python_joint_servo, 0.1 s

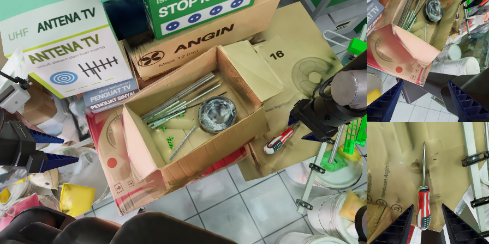R joints -86 -57 65 -62 -94 93 -36, 464 -269 68, 0 1 -100, -47 -88 -1, 53. L joints -109 150 -78 -133 148 80 88, 178 266 263, 30 -57 -77, -29 -82 49, 84. Camera 180 -1 764, 27 10 -96, 33 -94 0
right.servo_j([-1.507, -0.996, 1.130, -1.089, -1.635, 1.616, -0.627])
right.gripper.move(0.053)
left.servo_j([-1.900, 2.610, -1.354, -2.319, 2.587, 1.397, 1.528])
left.gripper.move(0.084)

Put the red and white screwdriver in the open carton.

right.servo_j([-1.439, -1.028, 1.108, -1.184, -1.685, 1.574, -0.554])
left.gripper.move(0.085)
